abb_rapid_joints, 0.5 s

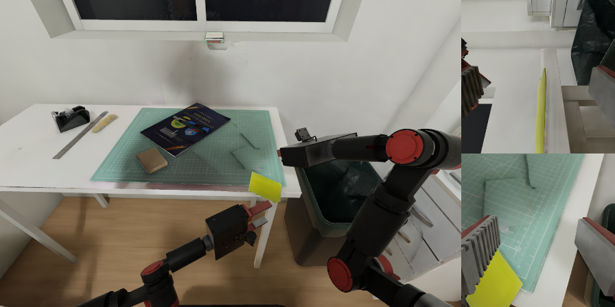R joints 143 -109 -86 -112 -4 117 -18, 525 -169 119, 71 27 -65, 35 -94 -1, 51. L joints -89 -86 160 -103 45 13 46, 395 -94 7, 48 -88 0, 0 1 -100, 70. Torso joints 411. Base. Head 0 42. Camera 105 0 487, 74 -1 -67, 0 -100 1
T_ROB_R: MoveAbsJ [142.5,-108.9,-85.7,-112.5,-3.9,116.8,-17.9], vmax, fine, tool0;
T_ROB_R: g_MoveTo 50.6;
T_ROB_L: MoveAbsJ [-89.3,-86.4,160.5,-102.7,44.7,13.2,46.0], vmax, fine, tool0;
T_ROB_L: g_MoveTo 70.0;
Set_torso [410.5];
Set_base [0.0,0.0,0.0];
Set_head [0.0,42.1];

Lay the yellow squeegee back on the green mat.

T_ROB_R: g_MoveTo 48.6;
T_ROB_L: MoveAbsJ [-93.8,-89.6,160.2,-95.8,42.0,9.6,45.0], vmax, fine, tool0;
Set_head [0.0,42.0];
